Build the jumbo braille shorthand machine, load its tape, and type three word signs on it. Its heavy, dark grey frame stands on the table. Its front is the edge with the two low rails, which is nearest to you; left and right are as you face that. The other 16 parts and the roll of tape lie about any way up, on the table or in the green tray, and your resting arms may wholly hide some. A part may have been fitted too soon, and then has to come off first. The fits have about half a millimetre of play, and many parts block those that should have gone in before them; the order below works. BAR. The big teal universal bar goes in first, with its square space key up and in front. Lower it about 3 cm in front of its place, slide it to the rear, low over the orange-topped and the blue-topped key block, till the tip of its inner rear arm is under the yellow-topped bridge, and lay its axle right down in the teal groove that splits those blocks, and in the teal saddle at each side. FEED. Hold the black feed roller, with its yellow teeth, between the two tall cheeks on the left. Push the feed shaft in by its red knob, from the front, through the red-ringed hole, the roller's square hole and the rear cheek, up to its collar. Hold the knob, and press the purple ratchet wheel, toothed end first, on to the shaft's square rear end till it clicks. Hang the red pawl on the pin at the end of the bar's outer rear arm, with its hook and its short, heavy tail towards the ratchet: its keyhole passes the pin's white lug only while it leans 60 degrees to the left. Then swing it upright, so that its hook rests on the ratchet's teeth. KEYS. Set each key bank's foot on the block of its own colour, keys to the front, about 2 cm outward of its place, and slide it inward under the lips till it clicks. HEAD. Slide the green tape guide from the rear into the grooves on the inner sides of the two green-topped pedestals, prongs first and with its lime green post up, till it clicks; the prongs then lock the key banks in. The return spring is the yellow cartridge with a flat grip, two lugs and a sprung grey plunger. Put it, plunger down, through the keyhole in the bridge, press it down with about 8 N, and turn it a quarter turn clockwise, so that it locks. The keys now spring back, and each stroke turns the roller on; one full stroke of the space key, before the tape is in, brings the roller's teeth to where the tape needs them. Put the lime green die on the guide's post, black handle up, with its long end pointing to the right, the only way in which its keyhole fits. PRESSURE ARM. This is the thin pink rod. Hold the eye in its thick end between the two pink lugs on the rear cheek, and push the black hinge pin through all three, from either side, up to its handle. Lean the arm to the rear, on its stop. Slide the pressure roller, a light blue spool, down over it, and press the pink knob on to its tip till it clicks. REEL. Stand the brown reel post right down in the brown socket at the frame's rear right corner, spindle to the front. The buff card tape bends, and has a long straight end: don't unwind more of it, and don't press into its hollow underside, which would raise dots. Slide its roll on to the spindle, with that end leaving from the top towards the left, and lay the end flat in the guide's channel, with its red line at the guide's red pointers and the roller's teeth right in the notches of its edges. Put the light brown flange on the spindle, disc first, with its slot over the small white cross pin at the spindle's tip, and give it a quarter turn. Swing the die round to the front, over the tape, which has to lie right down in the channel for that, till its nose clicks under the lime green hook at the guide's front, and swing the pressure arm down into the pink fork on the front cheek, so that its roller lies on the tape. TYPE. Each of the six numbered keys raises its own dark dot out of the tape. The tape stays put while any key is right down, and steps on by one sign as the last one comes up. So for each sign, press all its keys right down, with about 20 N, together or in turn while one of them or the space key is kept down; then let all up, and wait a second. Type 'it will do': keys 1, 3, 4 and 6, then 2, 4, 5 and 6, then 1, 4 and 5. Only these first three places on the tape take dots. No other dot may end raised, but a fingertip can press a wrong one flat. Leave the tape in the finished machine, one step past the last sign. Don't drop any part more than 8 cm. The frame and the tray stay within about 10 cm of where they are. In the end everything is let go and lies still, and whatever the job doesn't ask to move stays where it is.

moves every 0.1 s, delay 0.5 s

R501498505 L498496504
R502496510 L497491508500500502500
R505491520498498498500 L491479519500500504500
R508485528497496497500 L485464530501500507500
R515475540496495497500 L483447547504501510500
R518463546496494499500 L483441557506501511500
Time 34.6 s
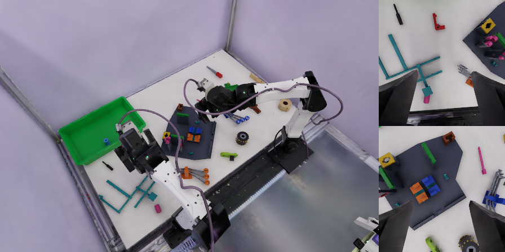C557 R515713412444563554567495574088 L451709353465572559581491559087

R524454550496494501500 L490446558507502509500
R529449551497495503500 L494452555507502508500
R535446548499495504500 L497465539506501505500
R539446544500494505500 L499473527505500504500
R544447541502496505500 L499482513504498502500
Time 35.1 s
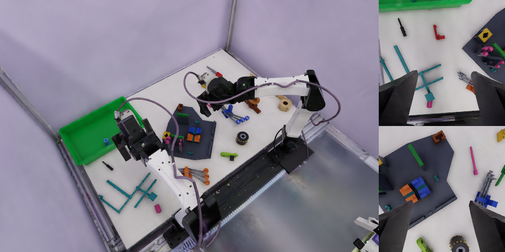C557 R519713422448568552567495574088 L447701363463571559583497556087

R547446539504498506500 L499487506503498501500
R544449532505500506500 L499489503503498500500
R540452525506500506500 L499490503503498500500
R528462513505499505500 L499489503503498500500
R519469506504497504500 L499489504503499501500
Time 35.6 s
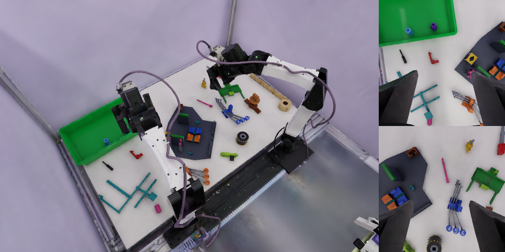C557 R531699447448569551570499571088 L445689381461565565586501550087

R508477499503496503500 L499490504503499501500
R503480496503496503500 L500494502
R500483495503497503500 L500498501
R500484496503497503500
R500483496503497503500
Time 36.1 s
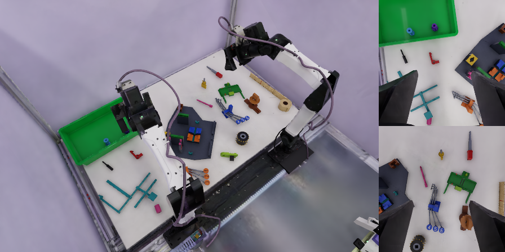C557 R547687462449565557575500566088 L445688381460565565586501551087

R500483496503498503500
R500484497503498503500
R500487498503499502500
R500493498
R500498500
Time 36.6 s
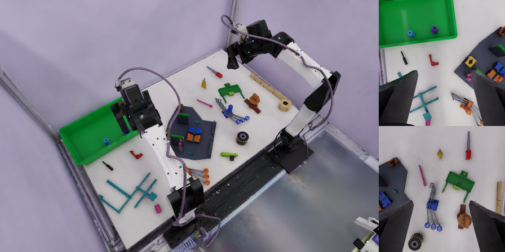C557 R549685462448565556574500568088 L445686382459563566585501552087

hold
R499502500
R499502500
R499502500
R499502501
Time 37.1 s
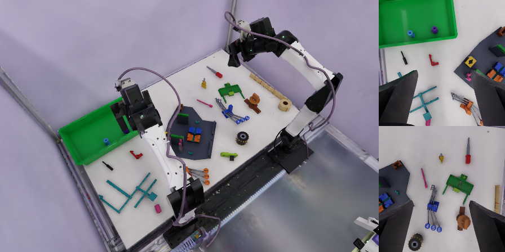C557 R549680461446562557572500569088 L445686382459563566585501552087

R499502501
R499502501
R499502501
R499502501
R502503497498500499500 L503502496498500499500
R506505493497500497500 L506504492497500498500
R515512479492500493500 L515512478491500494500
R523518467487499490500 L524519464486500490500
R533520455483499487500 L533523448480500486500
R542519447481500485500 L540522438478500484500
R542513449483500486500 L539518439479500485500
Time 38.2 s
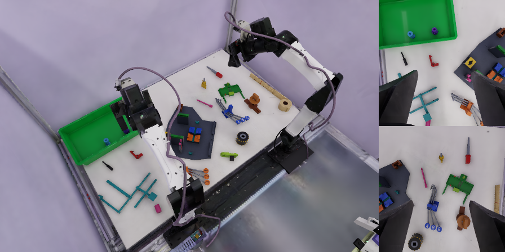C557 R550681461446562557572500569088 L445686382459563566585501552087

R538509453485500488500 L536513445482500487500
R530506464488501492500 L529508457486500490500
R523506473490502494500 L523504467490500492500
R515504482493502496500 L516502477493500494500
R509502488495502498500 L512500484496500495500
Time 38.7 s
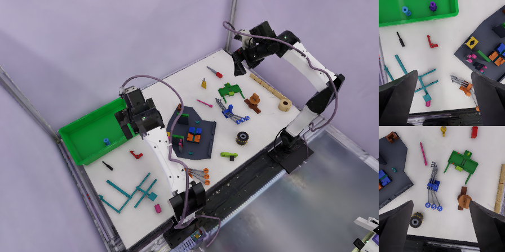C557 R557687450455577546571500571088 L452691371466576555585501552087

R505500491497501499500 L509498488498500496500
R504499493 L508497491499500497500
R503499494 L507497492499500497500
R503499495 L508497492
R503499496 L506497493
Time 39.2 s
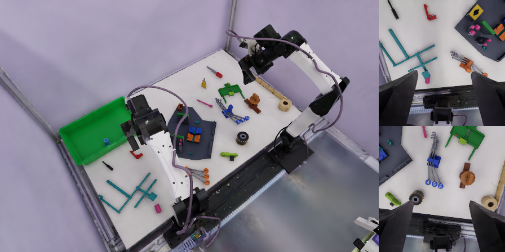C557 R566689441462585537570500571088 L459694360472585544586501552087

R502499497 L505498495
R501499498 L503499497
hold
hold
L499501501
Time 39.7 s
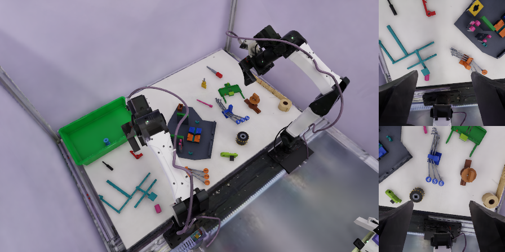C557 R566690439463586536571501571088 L460694359474586543586500552087

L499501502
L499501501
L499501501
L498501501
L499501501
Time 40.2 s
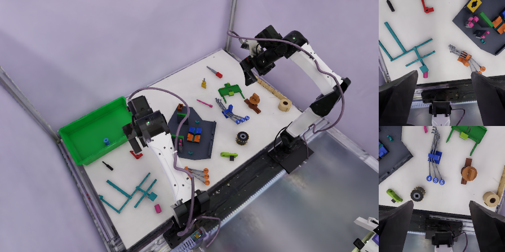C557 R567689439463586535571502570088 L462693357475587543586499552087

L499501501
hold
L499498501
L499495501
L491496510502499501500
L483498518504498503500
L467504536508497505500
L452505553513495509500
L438510563516494511491
L432516567517494512491
L427519565517493513489
L424519563518493514495
L421518559520493516492
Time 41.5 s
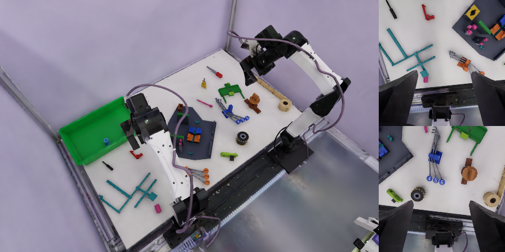C557 R567689439463586535571502570088 L458692362472584547585499553087

L418517555520492518495
L418521547520492519490
L418523541519491519493
L426526528516491517490
L433526519514492515495
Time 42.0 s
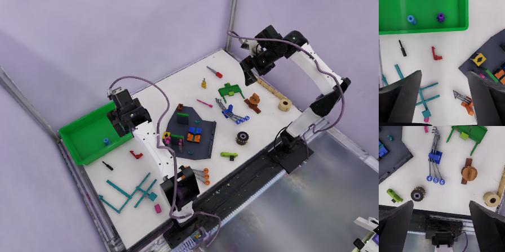C557 R567689439463586535571502570088 L436700383460572557580498559075

L449517511511494513500
L461508507509495512500
L474499505506497510500
L483496503504498508500
L487499500502498506500
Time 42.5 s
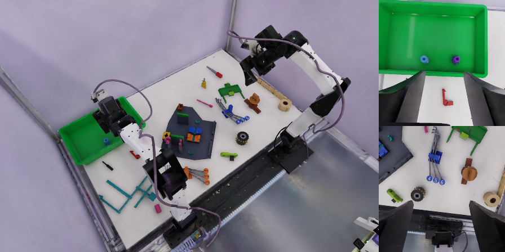C557 R567689439463586535571502570088 L410714397445555563575498567062

L490504498500498504500
L491507497499498503500
L491508496499498502500
L492509496
L494507496
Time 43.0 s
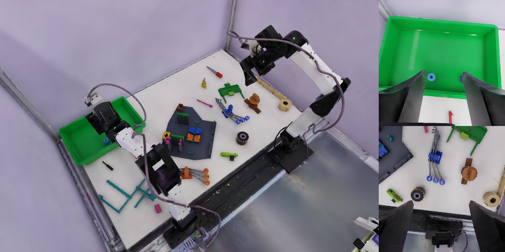C557 R567689439463586535571502570088 L401717400439544566572497569060

L497504498
hold
L501497501
L501498501
hold
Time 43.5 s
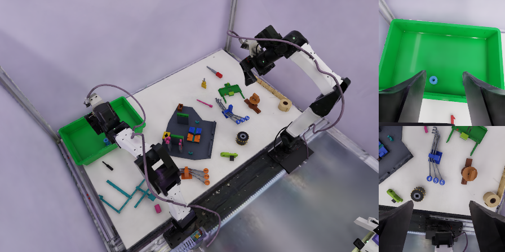C557 R567689439463586535571502570088 L399717400437542565571499570060

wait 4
L503496502
L504493503
L515492507500503499500
L526491510499505499500
L546491515498509498500
L566490519497513498500
L582488517497516498500
L589486513497517498500
L590487507497518498500
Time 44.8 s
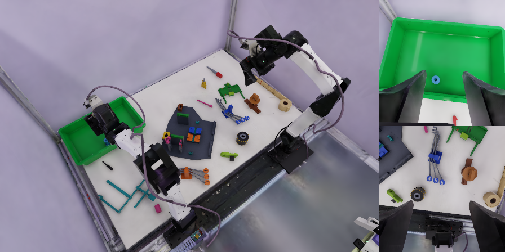C557 R567689439463586535571502570088 L398718399436542564571500570060

L590491503497518498500
L590498496495518498500
L590501491495519498500
L589502485494519498500
L587502481495519499500
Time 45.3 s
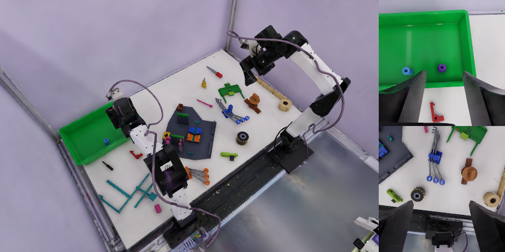C557 R567689439463586535571502570088 L423718408450547573583500556060

L576502478495517499500
L566503477496515499500
L546503480496511500500
L532504482497508500500
L517502487498504500500
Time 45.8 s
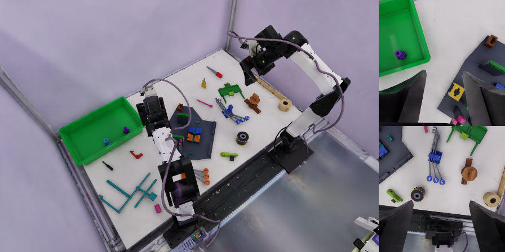C557 R567689439463586535571502570088 L458718410471551581594500534060

L508502489
L504499492
L504499493
L504498493
L504498493
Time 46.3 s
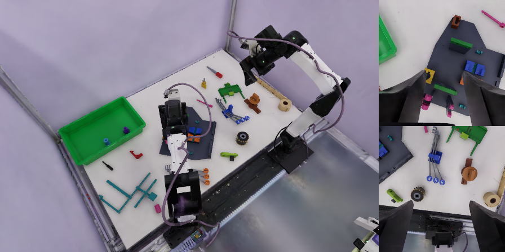C557 R567689439463586535571502570088 L479718405486553583599500517060

L503498494
L503499496
L501501498
L501503499
L500503500
hold
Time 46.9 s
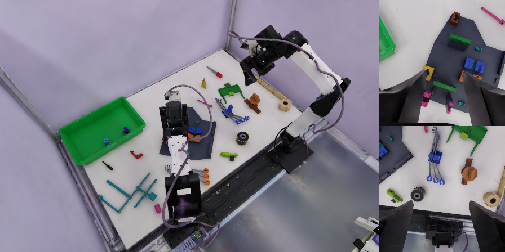C557 R567689439463586535571502570088 L480719404487554583599500516060

hold
hold
L498497501
L497494500
L486493503500497500500
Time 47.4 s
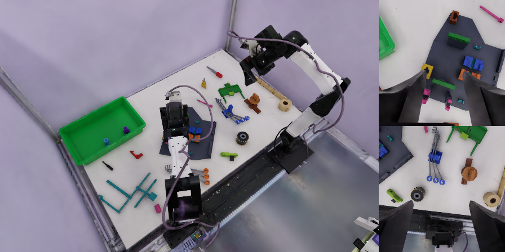C557 R567689439463586535571502570088 L481718402487554583599500515060

L476491506500494500500
L457488510501489500500
L439487514502485500500
L424491513501482500500
L417494510501481500500
L415495505501481500500
L415495501501481500500
L415495496502481500500
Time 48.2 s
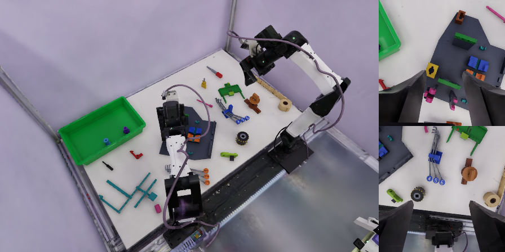C557 R567689439463586535571502570088 L475717402483555581598500521060

L416496493502482500500
L417498487502482500500
L418498484502482500500
L428498483502484501500
L437497484502487501500
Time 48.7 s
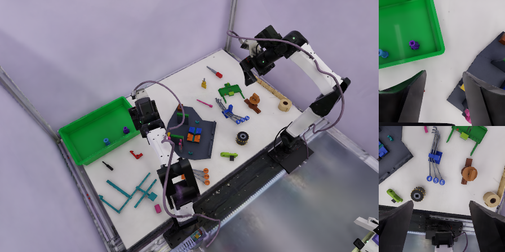C557 R567689439463586535571502570088 L447718403464556575590501543060

L455496488502491501500
L466495493503493501500
L478494498503496501500
L486493502503498501500
L488493504503499501500
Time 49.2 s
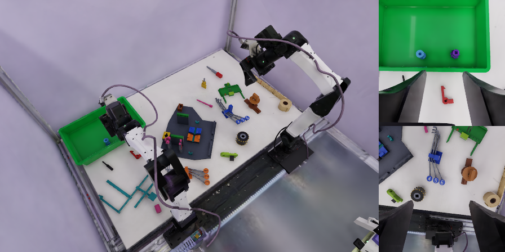C557 R567689439463586535571502570088 L415720395446557562576501565060

L489492504503499501500
L489492504503499501500
L489493504503499501500
L490494503
L494497502
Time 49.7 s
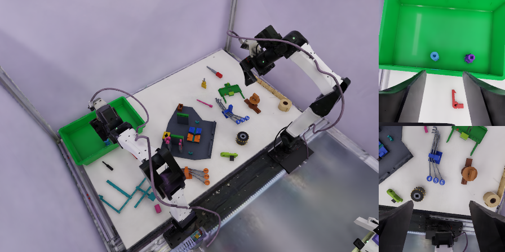C557 R567689439463586535571502570088 L407720391442557558572501570060

L498498502
L500498503
L501498503
L500498502
L500498502
hold
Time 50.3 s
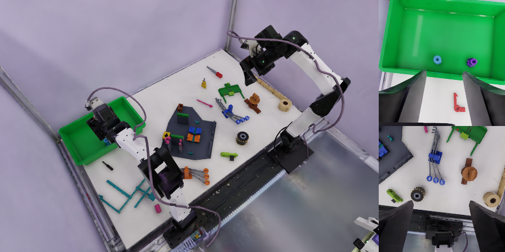C557 R567689439463586535571502570088 L404719392441556558571501571060

hold
hold
hold
hold
L501498499499500500500
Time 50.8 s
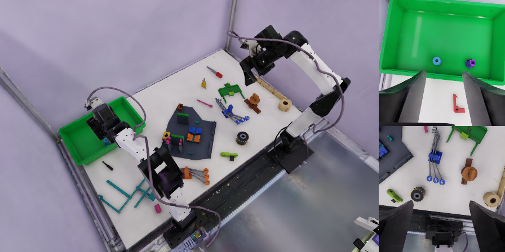C557 R567689439463586535571502570088 L404719392441555559571500570060

L501495498
L505501485490505502500
L510509472480509503500
L520522447464519505495
L528527427451527507495
L535525413448533506489
L543523406447536504492
L549529405449539500487
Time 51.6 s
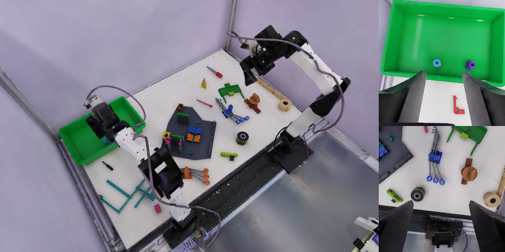C557 R567689439463586535571502570088 L404717392441555559572502570060

L552535406450540496492
L554541409453542492488
L556543412456543490493
L558544416461540487489
L560543420466537484493
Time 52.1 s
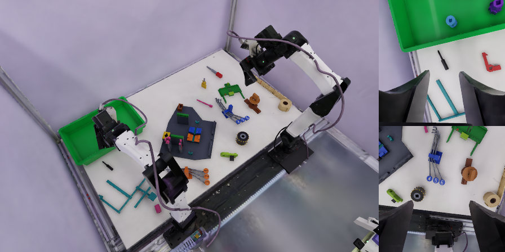C557 R567689439463586535571502570088 L410723371452576544587533537048

L556537430471531484489
L552533438476527484494
L544527449480522486500
L539523456484519487500
L530519466487514489500
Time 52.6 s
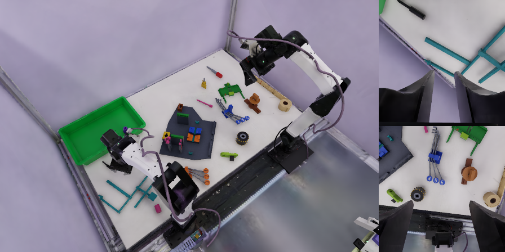C557 R567689439463586535571502570088 L426736344473594521593531480032

L524517473490510491500
L520512478492506493500
L518509480493504494500
L516507482494503495500
L515505483494503495500
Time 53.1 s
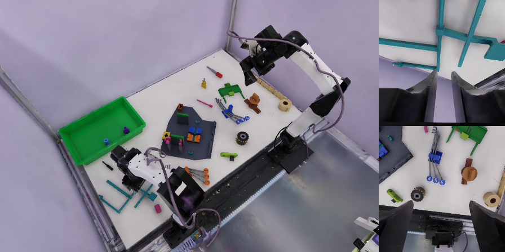C557 R567689439463586535571502570088 L438746329489599506587512451024

L515505483494502495500
L516505483494502495500
L514504484494502495500
L511502488496502496500
L507500493497501498500
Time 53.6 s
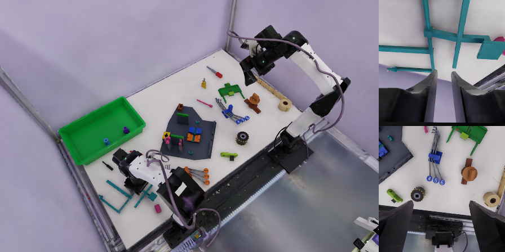C557 R567689439463586535571502570088 L440749327492600504584509447024

L504500496
L503500499
hold
hold
L500500502
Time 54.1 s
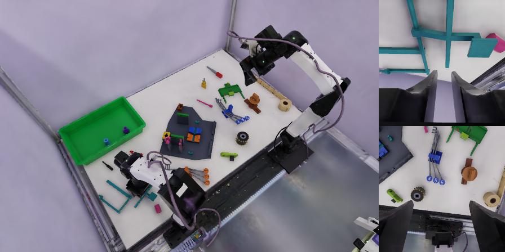C557 R567689439463586535571502570088 L443750324495600500583504445024

hold
L500505503501500499500
L501510504501501499500
L501516505
L501521505502501498500
L499522507
L497522507
L497520508
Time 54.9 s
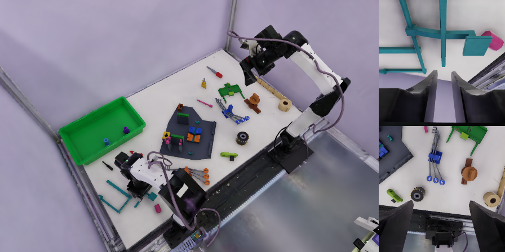C557 R567689439463586535571502570088 L444750323496600499583503445024

L496519508
L496517508
L497515508
L498511508
L498508507
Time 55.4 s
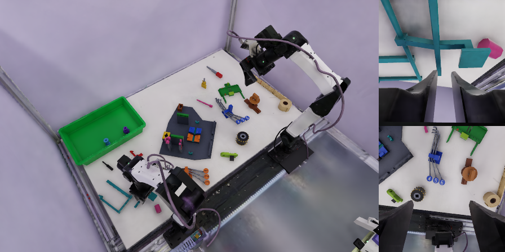C557 R567689439463586535571502570088 L445756322498600497583500445024

L498506507
L499506506
L500506506502501498476
L500506505501501498476
L500505504501501499484
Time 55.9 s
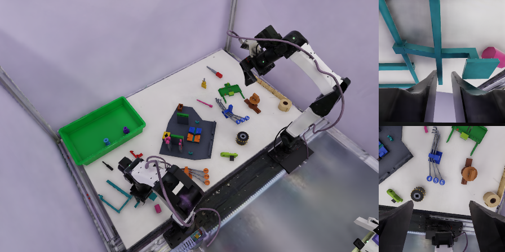C557 R567689439463586535571502570088 L445759322497600498583501445024

L501504504501501499493
L500504503501501499493
L500504503501500499493
L500504503
L500504503
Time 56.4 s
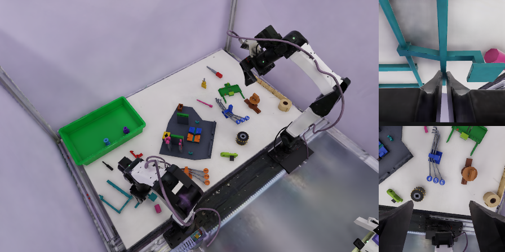C557 R567689439463586535571502570088 L444760323497600499583502445008

L500504503
L500504503
L500504503
L500504503
L500504503
L500504503
L500504503
L500504503
L500504503
L500504503
L500504503
L500496501
L500488500500500500493
L501476499
L501465500499500499493
L497448506501502502493
L494435513504505505493
L491426530510510511493
L490421542515514514493
L493421551518517517492
L496421555520518518492
L502421556522516517492
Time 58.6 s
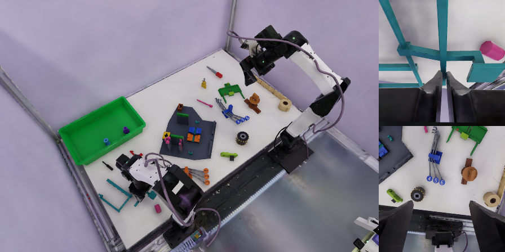C557 R567689439463586535571502570088 L444754324499600498583500444008

L508420556524514516493
L515421556526509512493
L521422557528506508493
L528426559528500501493
L534430560529496495493
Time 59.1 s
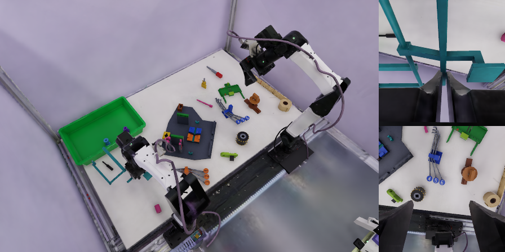C557 R567689439463586535571502570088 L441729343485597518569523431008

L541440562526493487493
L547450563523491481493
L552459563520488475493
L558463561517487472493
L563469557514485469493
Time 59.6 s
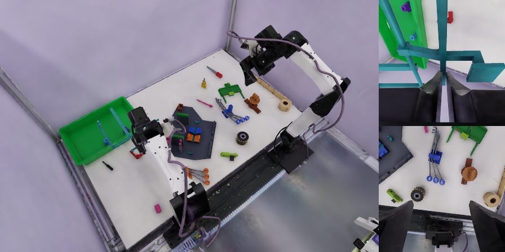C557 R567689439463586535571502570088 L448706366481587545555548431008

L566473554511484467493
L570479549507484467493
L572482545504484467493
L575487539500483468493
L576491534497483469493
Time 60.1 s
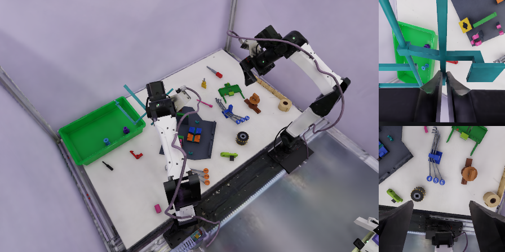C557 R567689439463586535571502570088 L468695390498580560568545443008

L577497526494483471493
L576502520491483473493
L573511511487483478493
L570516506485483482493
L560528496482484491493
